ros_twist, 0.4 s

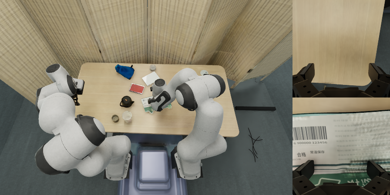R 421 -51 8, 2 1 -100, 19 -98 -1, 85. L 348 496 258, 0 0 -100, -100 -1 0, 85. Camera -141 31 1173, 47 1 -88, -1 -100 -1

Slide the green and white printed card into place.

right_twist: {linear: {x: -0.103, y: 0.047, z: 0.000}, angular: {x: 0.00, y: 0.01, z: 0.00}}
right_gripper: {position: 0.085}
left_twist: {linear: {x: 0.000, y: 0.000, z: 0.000}, angular: {x: 0.00, y: 0.00, z: 0.00}}
left_gripper: {position: 0.085}
